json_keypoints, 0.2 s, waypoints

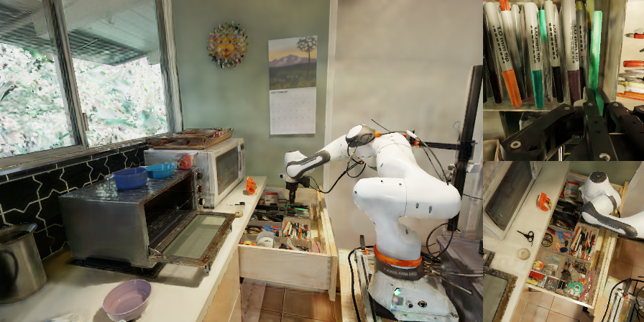R 403 -593 136, -1 -3 -100, -9 100 -3, 8. Camera 198 756 737, 35 -91 -22, -93 -35 -4
{"arm": {"points": [404.2, -588.9, 256.2, 403.7, -606.4, 136.7, 401.3, -578.6, 135.9]}}

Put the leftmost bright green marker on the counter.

{"arm": {"points": [394.8, -577.7, 269.4, 391.4, -587.7, 149.5, 389.9, -567.4, 149.5]}}
